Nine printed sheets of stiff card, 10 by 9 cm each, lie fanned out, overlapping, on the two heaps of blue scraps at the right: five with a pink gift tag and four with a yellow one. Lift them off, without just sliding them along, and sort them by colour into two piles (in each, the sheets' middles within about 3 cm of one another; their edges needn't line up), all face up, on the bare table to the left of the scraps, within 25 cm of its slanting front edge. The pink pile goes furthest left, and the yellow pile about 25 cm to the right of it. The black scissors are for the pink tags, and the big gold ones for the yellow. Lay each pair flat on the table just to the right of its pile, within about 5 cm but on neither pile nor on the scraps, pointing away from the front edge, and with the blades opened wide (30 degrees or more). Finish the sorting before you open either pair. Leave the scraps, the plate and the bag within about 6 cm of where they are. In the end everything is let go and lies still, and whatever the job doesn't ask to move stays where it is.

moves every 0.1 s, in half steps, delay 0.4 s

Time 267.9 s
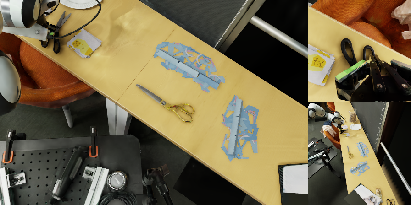C568 R423710389493600503401493512007e438588284

R492506520500534497493
R494506521500534497493
R494506521500534497493
R494504521501534499493
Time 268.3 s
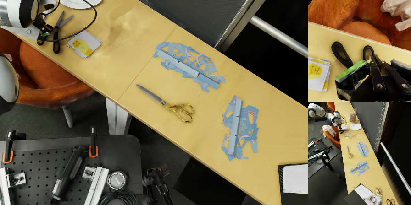C568 R420710392491599505405490531007e437589284

R496504519500526497493
R499502513500518497493
R502502510500512497493
R503502506500508497493
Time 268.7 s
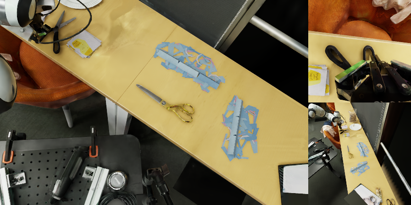C568 R419710394491599507411489545007e435590284

R503502506500506497493
R503502506498506496493
R504502504
hold
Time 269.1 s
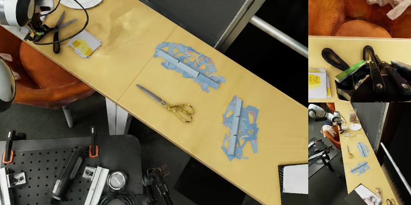C568 R418710395491599508414488550007e435592284

hold
hold
hold
hold
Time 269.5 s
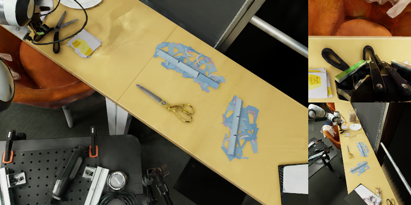C568 R418711396493599508415490552007e434592285

hold
hold
R501494499
R501490499
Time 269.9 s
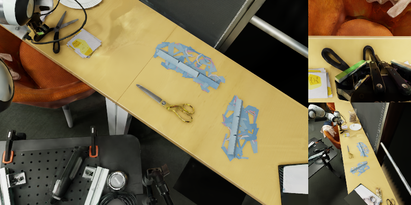C568 R419711396493599508415490552007e434593285

R501490499500500500514
R501490499500500500512
R501490499500500500512
R500490500
R500488500
R500488500
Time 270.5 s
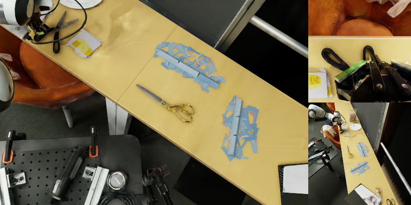C568 R419711396493599507415490552012e434593285

R500488500
R500490500
R500490497
R500492497
R501494496
R500480494
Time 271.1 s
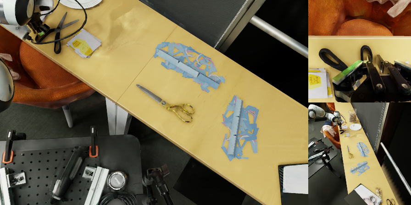C568 R419711396493599508415490552019e434593285

R500468494
R501458493
R501454493
R504454490
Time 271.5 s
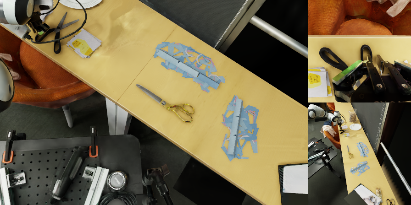C568 R418710396493599508415490552019e434593285

R504458487
R505456486499500499510
R505452486500500497510
R505466486500498497510
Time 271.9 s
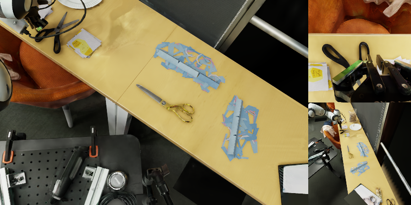C568 R418703397492599508415489552019e434590284

R504480484
R504496484
R505504486
R505508489
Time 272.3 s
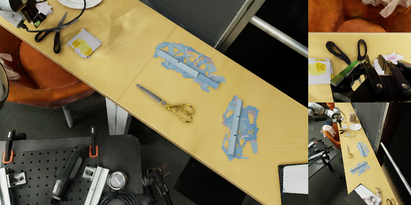C568 R418696398491599508416488552029e435586282

R505506489
R504502493
R504500496
R503496500
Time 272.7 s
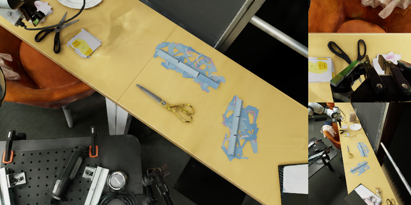C568 R418695397491599508416488552029e435584282

R503498503
R502498504
R502502504
hold
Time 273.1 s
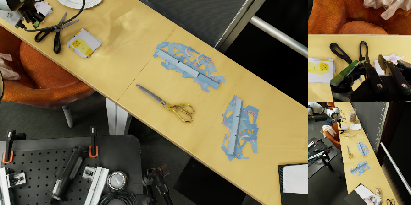C568 R418696395493599507415490552029e434584281

hold
hold
hold
R503502503e501504501
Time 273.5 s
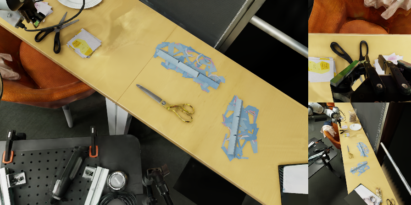C568 R419695395493599508415490551029e434583281

R514502502500498500500e506502503
R534502502499494499500e513498504
R557504501500490497500e524496504
R581504499499484499500e536492506
R602502497500480500500e547486506
R619500491500476500500e557480504
R631498486500472500500e562474501
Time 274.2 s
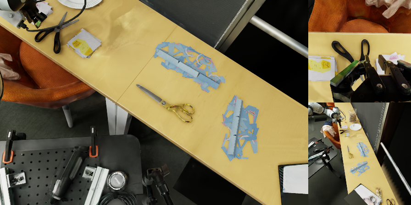C568 R422696396494600508414491550029e436583281

R638498476499468499500e569470496
R645496469497464500500e573468495
R650496460499462501500e578466491
R657496453499460501500e582464486
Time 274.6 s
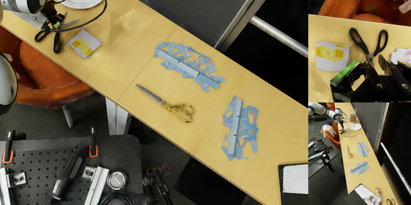C568 R440697396496600507409494541029e442582282

R662496444500458500500e586462482
R664496434500456500500e586460476
R662496424499454501500e587460472
R659496416499452501500e585460468
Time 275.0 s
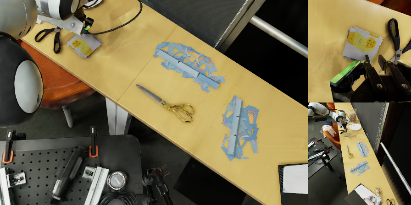C568 R462697392498600506404496526029e451579282

R654494409499452501500e584460463
R648494403499450501500e581460458
R643492398500450500500e578460452
R635492394500450500500e575460450
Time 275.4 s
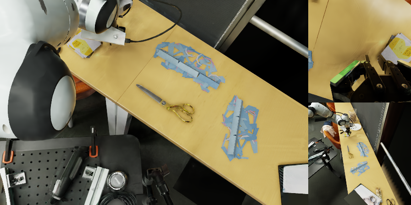C568 R490698382499600504400499504029e463574280

R627492389500450500500e570462445
R617490387499452501500e566462444
R607490386499452501500e559464443
R598490389500454503500e555466442
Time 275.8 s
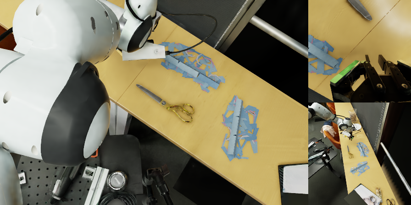C568 R518699366500600502403500476029e476569274

R587490393500454503500e549468442
R579490396501456501500e545470443
R569490403501460501500e538470445
R561488409501462501500e532472448
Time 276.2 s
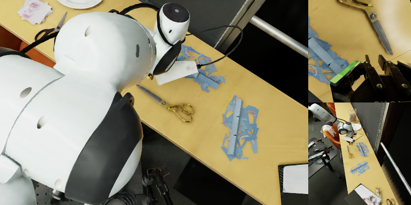C568 R538699348500600500412500453029e486565267

R550488418501466501500e528476452
R542488427501470501500e523478455
R533488438501474501500e520480461
R528490450501478501500e516484466
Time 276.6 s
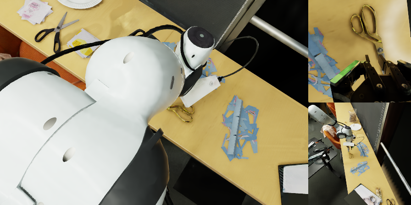C568 R550699332500600499424500435029e492562260

R520490464501484501500e512488473
R513490477501488501500e509490478
R507490490501492501500e505492486
R504490498
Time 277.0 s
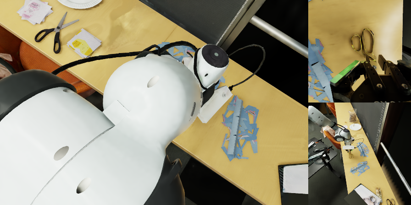C568 R557699321500600498434499425029e495559255

R503490503
R503490503
R504492501
R504492501
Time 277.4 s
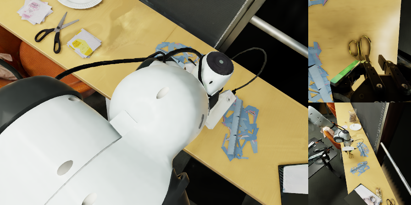C568 R558698318500600498437498422029e496558253

R504492501
R503494500
R503496500
hold
hold
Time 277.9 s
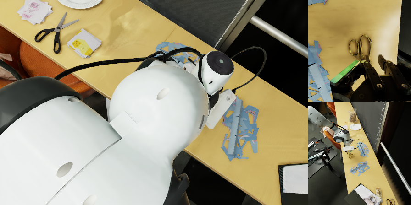C568 R558698318500600499438499422029e496558252

hold
hold
hold
hold
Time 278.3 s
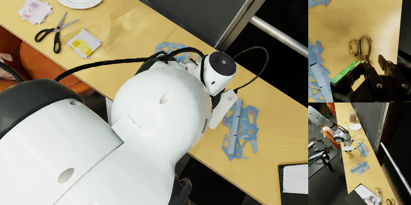C568 R559697318500600499438499421029e496558252

R501518496500504500494
R504530493500504500494
R508540491500506500494
R511536497
R516540501501506499500
R516540504503506497500
R517540505503506497500
R519540507503506497500
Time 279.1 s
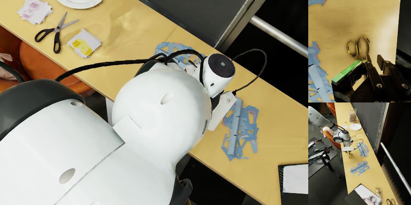C568 R558699316499600498438498422023e497558252

R519540507503508497500
R519538507503508497500
R519534509503508497500
R517530511503506497500
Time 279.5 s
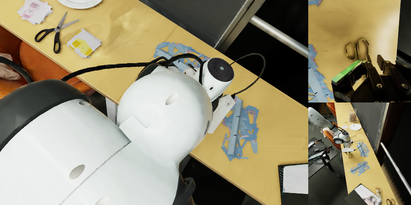C568 R558702315499600498437498422023e498559252

R519524512503506497500
R517520514503506497500
R517518514503506497500
R517518514503506497500
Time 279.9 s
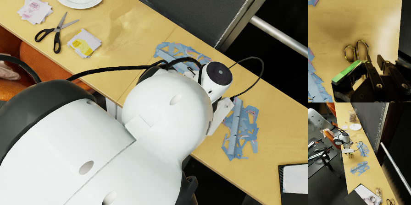C568 R558705314499600498437498423023e499561253

R517518514503506497500
R516518512503506497500
R510516510
R504510507
R500504506
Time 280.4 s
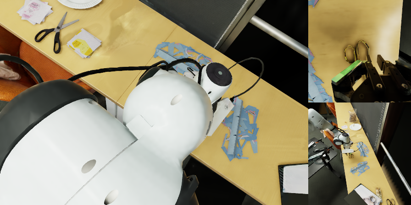C568 R559705314499600498436498423023e499561253

R497496503
R496494502
R496494499
R497494497
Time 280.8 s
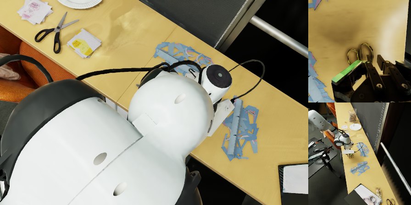C568 R561708315500600499435499424023e500563255

R497494497
R498494496
R498494496
R497494497
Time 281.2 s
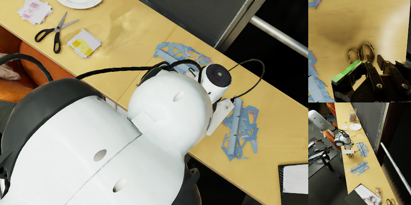C568 R561708316500600499435500424023e500564255

R497494497
R497498497
R496504496
R496508496
R496512496
R496518496
R494524495
R496524496
R497522497
R500520500
R500520500
R501520501
R501520501
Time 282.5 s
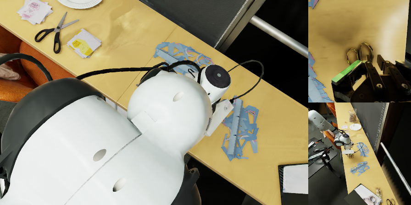C568 R560709315500600499434499424023e500564255

R501518501
R501512501
R501506501
R503500503
R503496503
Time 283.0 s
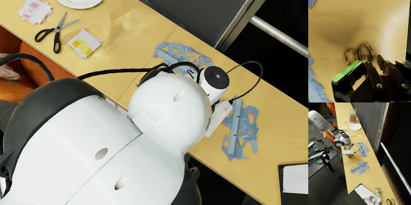C568 R560710315500600499434499424023e501565256

R503496503
R503496503
hold
hold
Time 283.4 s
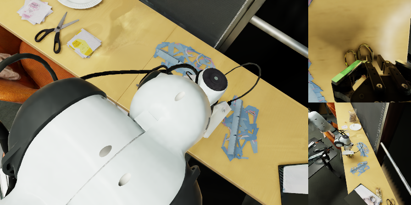C568 R560711315500600499434500424023e501565256

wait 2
R499500499500500503477
R499500499500500503477
R499500499499500501478
R499500499499498501492
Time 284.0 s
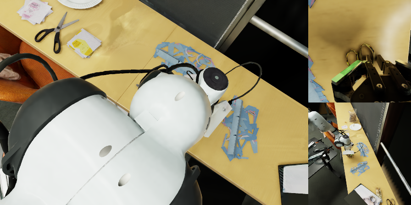C568 R561711316501600500434500424023e501565256

R499500499499498501492
R499500499499498501492
hold
hold
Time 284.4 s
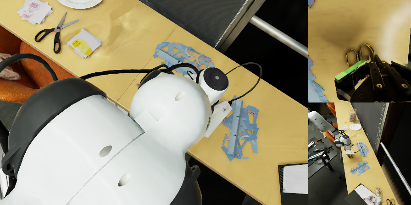C568 R561711316500600500434500425008e501565256

hold
hold
R500476500
R500450500
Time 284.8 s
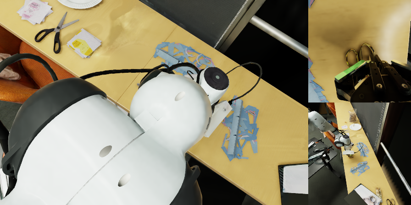C568 R560711315500600499434499425008e501565256

R500426500
R500404500
R497414497
R494432495
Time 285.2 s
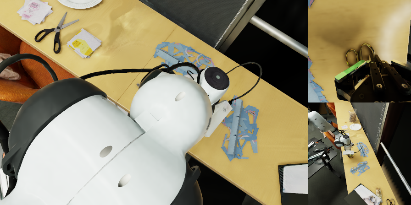C568 R560711315499600499435498424008e501565255

R491456492
R488474489
R490484488
R493488490
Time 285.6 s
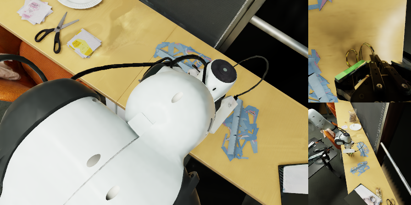C568 R562702317499600499435498424008e499562254

R498490496
R501494501
R504498504
R504500504
